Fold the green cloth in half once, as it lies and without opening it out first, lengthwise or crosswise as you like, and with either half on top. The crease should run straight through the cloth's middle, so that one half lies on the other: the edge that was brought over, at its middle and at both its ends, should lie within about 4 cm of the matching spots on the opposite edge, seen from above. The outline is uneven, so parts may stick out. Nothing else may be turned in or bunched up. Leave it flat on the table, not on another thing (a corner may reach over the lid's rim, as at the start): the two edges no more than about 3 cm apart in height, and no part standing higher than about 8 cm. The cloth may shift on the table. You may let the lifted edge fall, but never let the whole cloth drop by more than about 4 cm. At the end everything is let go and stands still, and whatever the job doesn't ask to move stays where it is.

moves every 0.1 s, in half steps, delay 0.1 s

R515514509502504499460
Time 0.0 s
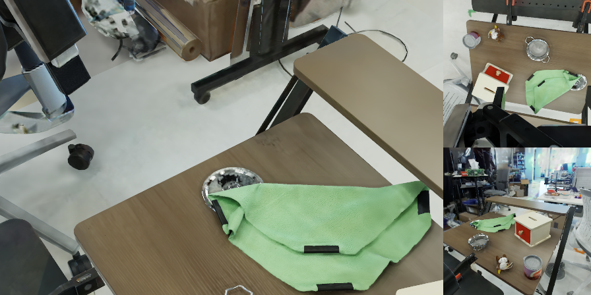C545 R468587353527596499438519576088e358541277

R529528516502506499460
R557560532504514498460
R579586543506520498465
R598616552506524498475
R608634556506528498485
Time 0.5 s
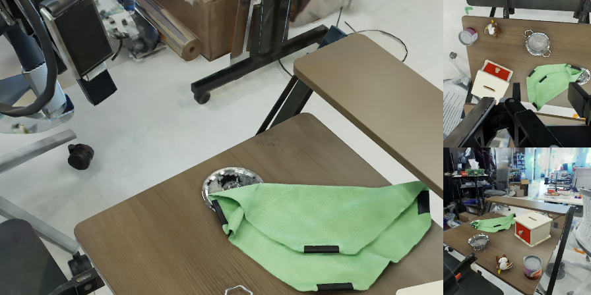C545 R475594358528596500442517580052e363537281

R613644557506530498495
R613650557507530497500
R610652556507530497500
R608654555507530497500
R603656554507530497500
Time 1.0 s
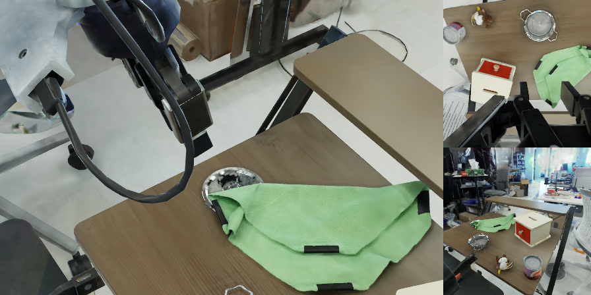C545 R493620368530596500457513589042e382525298

R601658555508530499500
R600658558508530499500
R602660561511530500500
R600664562513530499500
R599668565514530498500
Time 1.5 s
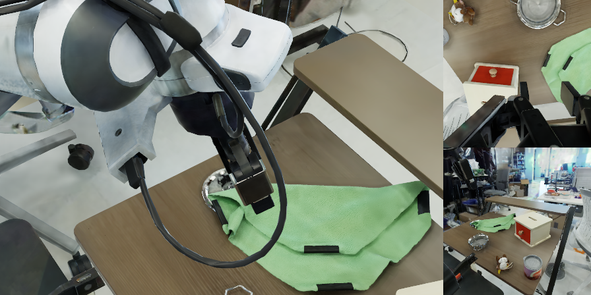C545 R509649376532595498474511596042e413523315

R595672562515532500500
R595676560515532500500
R586668555513530499500
R579660554510526498500
R568638547507522497500
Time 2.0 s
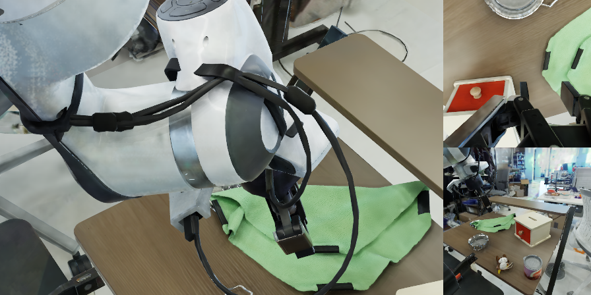C545 R522676383532595499491504599042e444535324

R561618542507518495500
R551592533506512493500
R543572525504508494500
R530544515502504495500
R522520510
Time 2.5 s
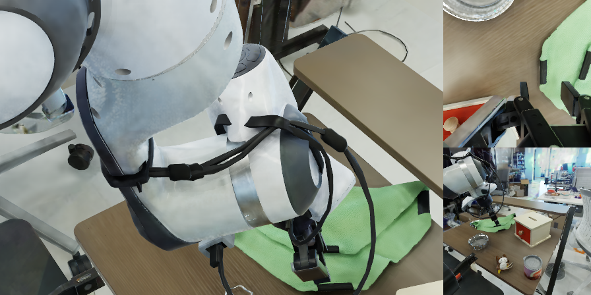C545 R531699389532595499502501600042e459552335

R516506506
R510498502
R507496501
R504498500
hold
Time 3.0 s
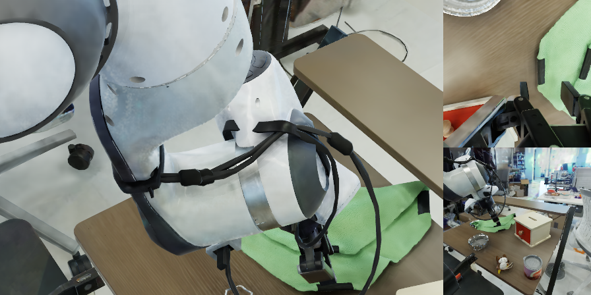C545 R533700391533594499502500600042e461555337

hold
hold
hold
hold
hold
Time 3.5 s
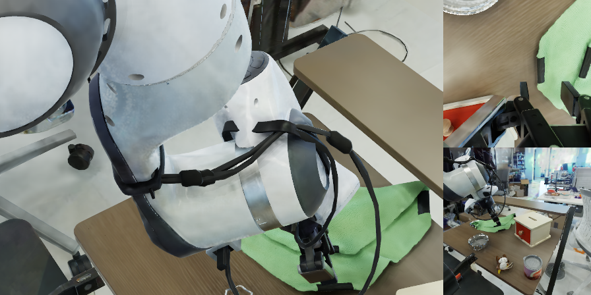C545 R534700391534594499502500600042e461555337

R502516499
R506534500
R504534500
R505542502
R503542503501498502500
R504540505
R504536505
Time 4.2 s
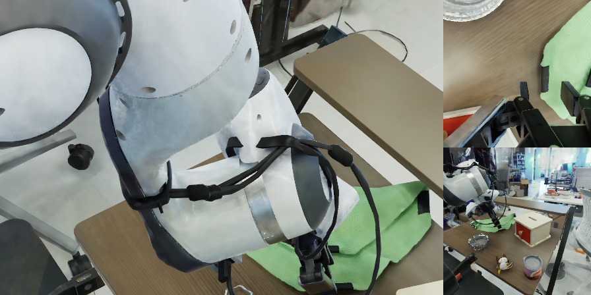C545 R534706390534594499502500600042e462559339

R504530505
R504526505
R504522505
R503522503
R503522503
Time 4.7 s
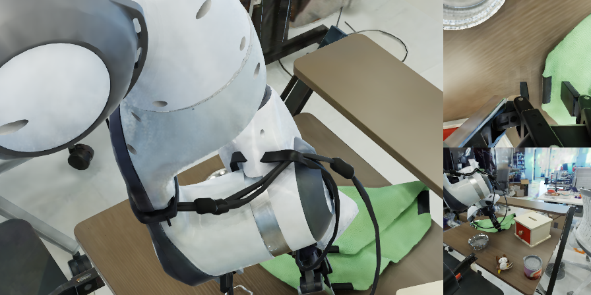C545 R534711390533594499501500600042e464563341

R501518502
R502512504502500499460
R502508504502500499460
R501504502500500500460
R499506498500500500470
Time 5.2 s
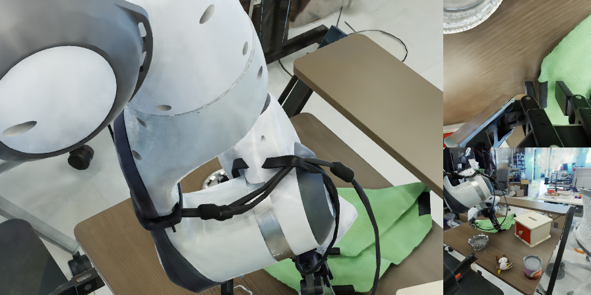C545 R534713391534594500501499600025e465564342

R498508496498500501480
R495510498498500501489
R493510499499500503491
R495508498499500503491
R495508498499500503491
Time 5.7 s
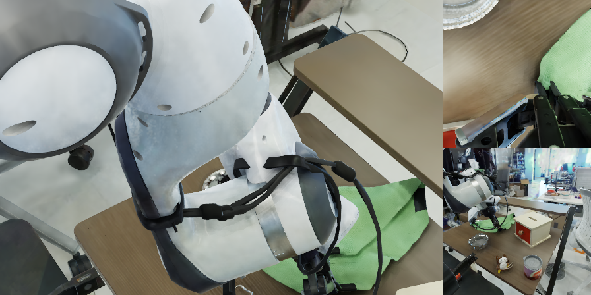C545 R535712391534594500501499600009e464564342

R495508498
R495508498
R495508498
R495508498
R495508498
R495508498
R495508498
R495508498
R495508498
R495508498
R495508498
R495508498
R495508498
R495508498
R495508498
R495508498
R495508498
R491484495496500502491
R490462491494500502491
R485434491487500501491
R483406490481502501491
R483382501475502502491
R482366510472500501491
R485368530472500501491
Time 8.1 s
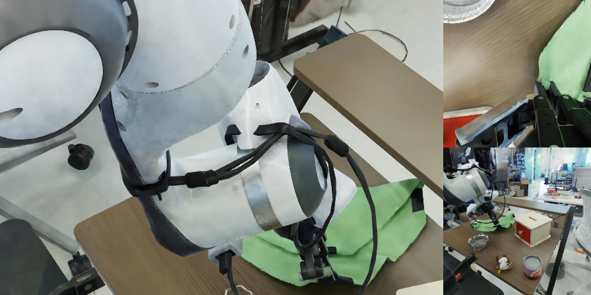C545 R534706392533594492502508600009e462560342

R487380547472500501491
R491406562474500500491
R499428574474498500491
R504450561480498500491
R509468557485500500491
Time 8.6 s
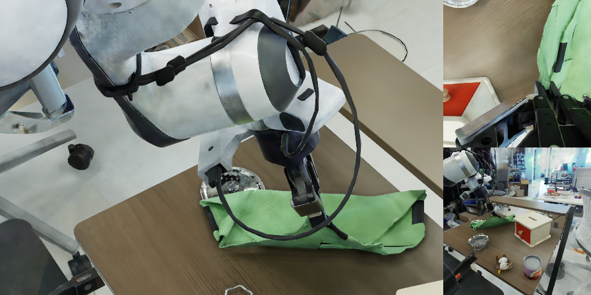C545 R531690403534592478502523597009e455555345

R515482550487500501491
R517486545490502502491
R515486535493502503491
R513486531493500503491
R512484528493500503491
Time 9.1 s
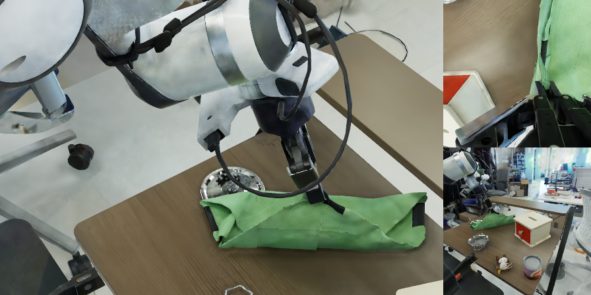C545 R531690412534590472501529596009e455560351

R511482526494500502491
R508482525494502502491
R508482525
R507482523494502502491
R506484524
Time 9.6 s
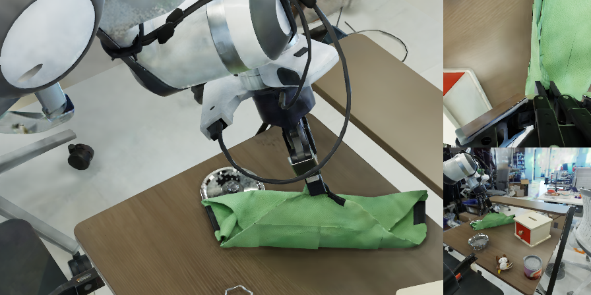C545 R531691415534589470501532595009e455563353

R505484517
R505484511
R506484504
R504482500
R504484500
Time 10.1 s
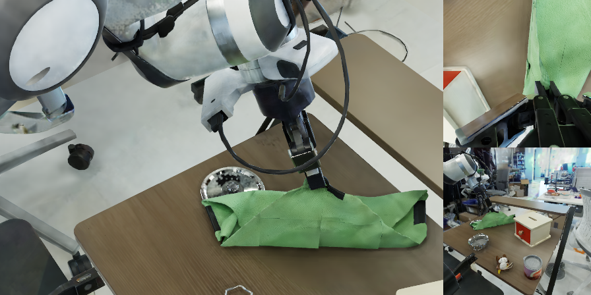C545 R532691418534589469502533594009e455565355

R503486501
R502488499
R500492500
R497494499
R497496499
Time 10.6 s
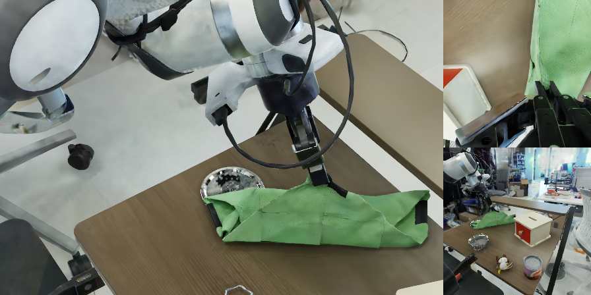C545 R533689419533589468502534594009e455566356

R497496499
R498496496
R498496496
R498496496
R498496496
R498498496
R498498496
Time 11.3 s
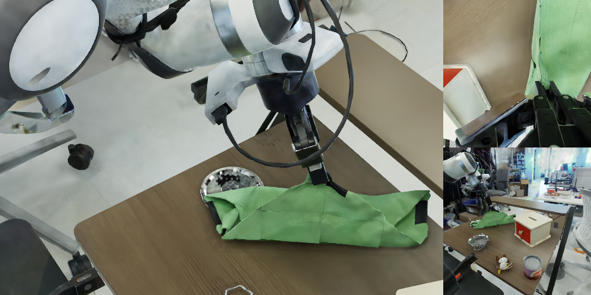C545 R533689419533589468502533594009e455565355

R498500496
R498500496
R497500497
hold
hold
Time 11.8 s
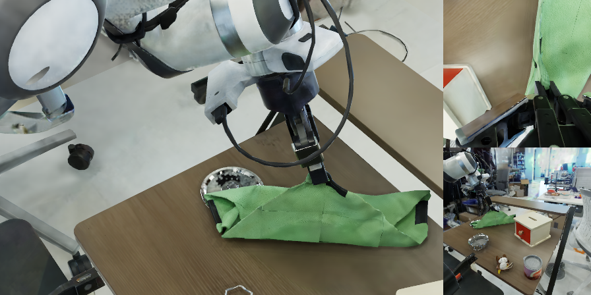C545 R532689419533589468502534594009e455565355

hold
hold
hold
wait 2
R501512528496500500491
R502522551494500500491
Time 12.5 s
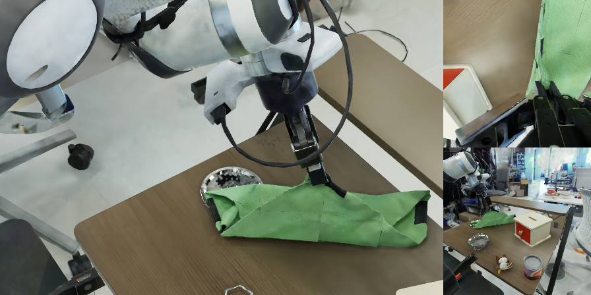C545 R532689418533589468502534594009e455565355

R504528566491500499491
R506540571491498499491
R509548563491498499491
R513550551493500499491
R516544539494500500491
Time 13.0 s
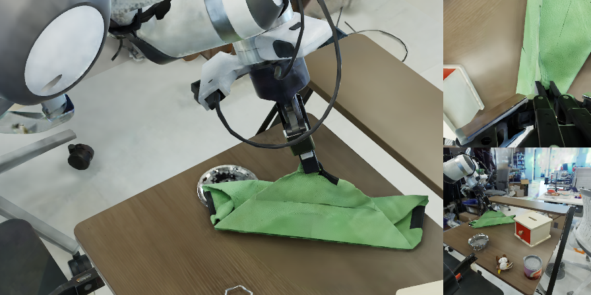C545 R530691425533588465501537593009e454571360

R518538532
R517534525
R516532522
R513530521
R510530520495500498491
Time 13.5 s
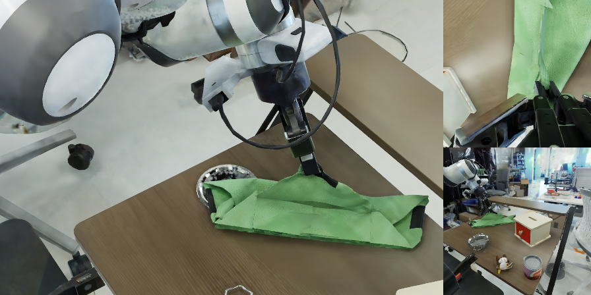C545 R531696429532587463501538592009e455579364

R510528520495500498491
R510524518495500498519
R510520513495498498519
R511516511497498497519
R510514509497498499510
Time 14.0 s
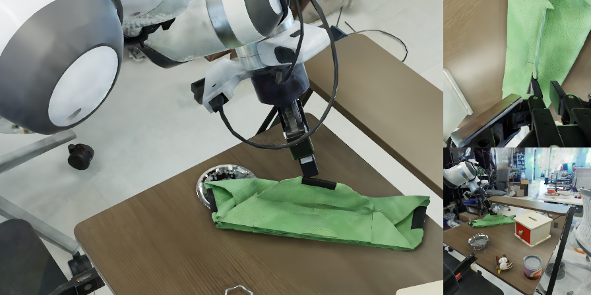C545 R531698431532587462501539592022e455583365

R509512507
R509512507
R509512507
R508508508
R505502507
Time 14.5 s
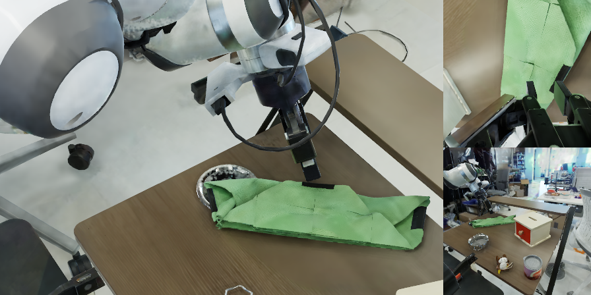C545 R532700431533587462501540592028e455585366

R503498503
hold
R501496497
R498498496
R497500497
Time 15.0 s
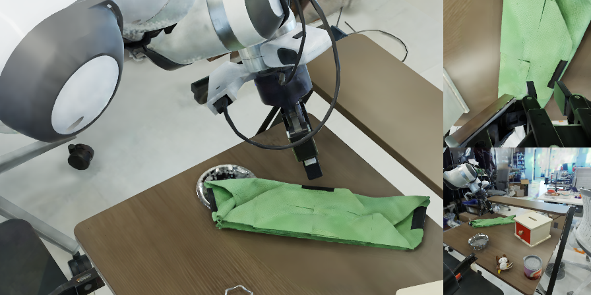C545 R533700432533586462501540591028e454587367

R497500497
R497500497
R497500497
R497500497
R497500497
R497500497
R497500497
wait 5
R491470499507502501532
R482446499512502503532
R464408496522502506530
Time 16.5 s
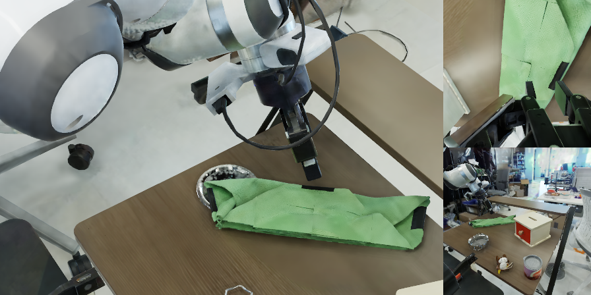C545 R532700432533586461501541591029e454586367

R447380492529504507521
R428366483534504509512
R415362473537504510500
R403366465537504510500
R396374459536504509500
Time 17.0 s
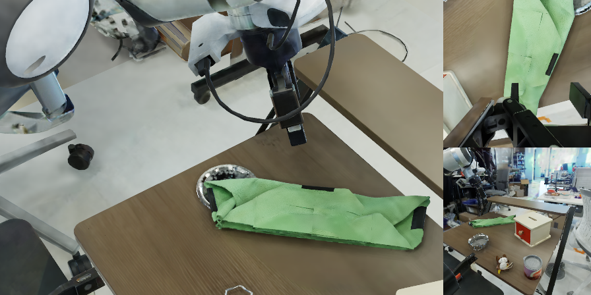C545 R524679433526594477501524597060e452562356

R420412464528502504500
R448450474518502501500
R475482487511502500500
R490500502509502501500
R500504511508502499500
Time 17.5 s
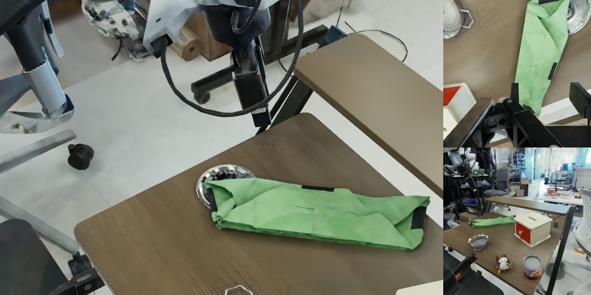C545 R512665426523596486501514599060e444544344

R505502517508502499500
R507498517506500500500
R505496513
R504498509
R505500507
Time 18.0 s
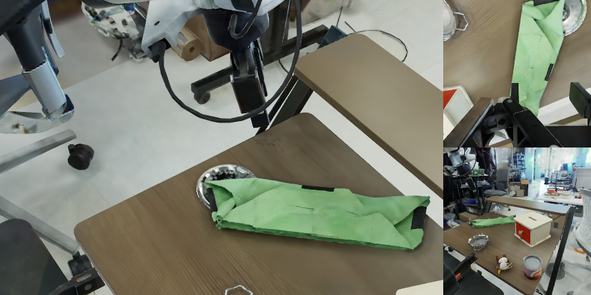C545 R512665427523597490501510599060e445544343

R504500505
R503500503
R503500503
R503500503
R503502503
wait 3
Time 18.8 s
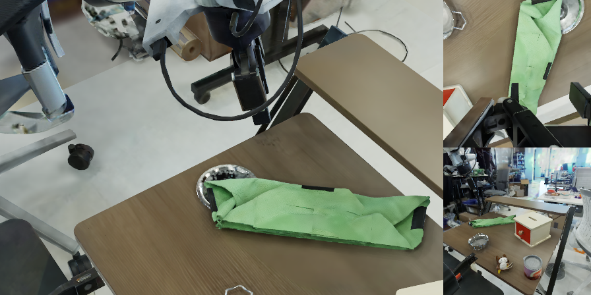C545 R512665428523597490502510600060e445544343

hold
hold
hold
hold
hold
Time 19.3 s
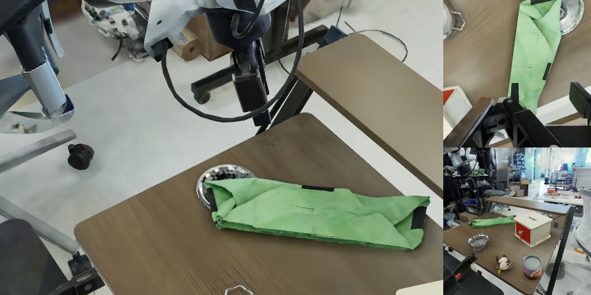C545 R512665428523597490502510600060e445544343

hold
hold
hold
hold
hold
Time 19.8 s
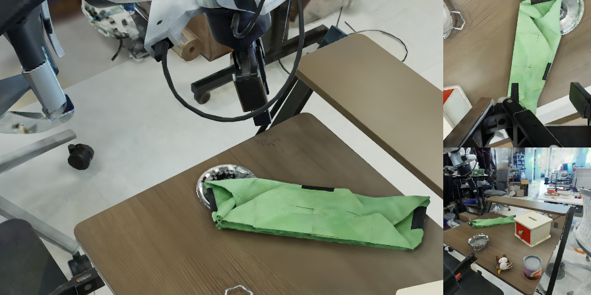C545 R512665428523597490501510600060e445544343

hold
hold
hold
hold
hold
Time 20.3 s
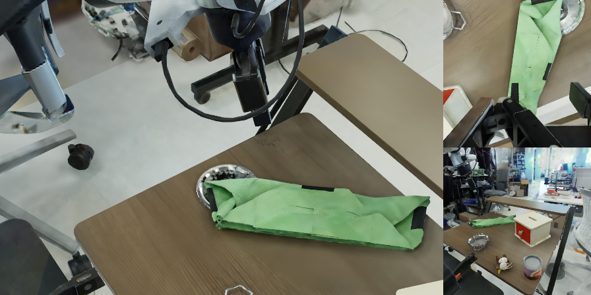C545 R512665428523597490501510599060e445544343

done
